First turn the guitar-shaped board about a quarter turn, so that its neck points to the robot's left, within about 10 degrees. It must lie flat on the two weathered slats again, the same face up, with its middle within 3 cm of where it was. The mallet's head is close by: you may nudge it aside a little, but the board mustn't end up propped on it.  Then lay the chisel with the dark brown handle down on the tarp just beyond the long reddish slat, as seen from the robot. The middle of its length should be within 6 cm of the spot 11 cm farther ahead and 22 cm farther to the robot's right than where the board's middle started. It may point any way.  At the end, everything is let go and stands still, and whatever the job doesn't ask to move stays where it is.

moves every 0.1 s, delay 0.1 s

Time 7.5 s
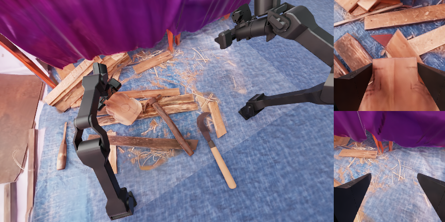C569 R566602386459566564583497556086 L413659333466592518550502587074

L494500490501487500490
L495500489501487500490
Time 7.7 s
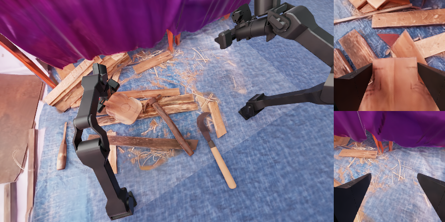C569 R566602386459566564583497556086 L412659331464592514541502591074

L495500487500486500490
L496499489500487500490
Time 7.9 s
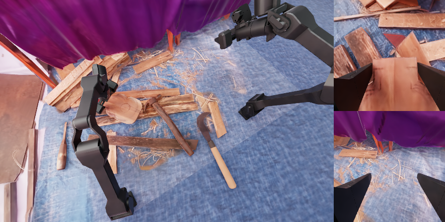C569 R566602386459566564583497556086 L411659328463592511533502594074

L496499489500487499490
L496500487500485499490
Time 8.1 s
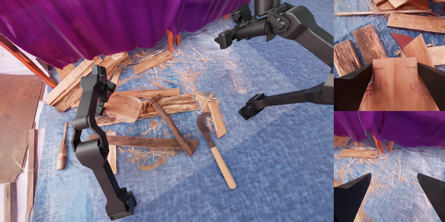C569 R566602386459566564583497556086 L410659326462592508526502597074

L498499490500488500490
L498500490500488500490
